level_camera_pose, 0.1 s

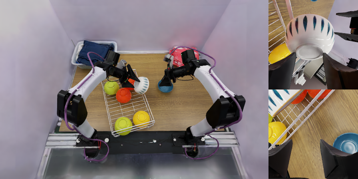R 174 653 427, -83 55 12, 38 39 84, 56. L 8 646 413, 78 62 10, 58 -78 23, 56. Camera 855, 0 87 49, 100 0 0
R543663357417555512538539584056 L502662353578562510558422523056

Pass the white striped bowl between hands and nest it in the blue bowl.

R541654354405532508519533593056 L505649357593536512535407510044
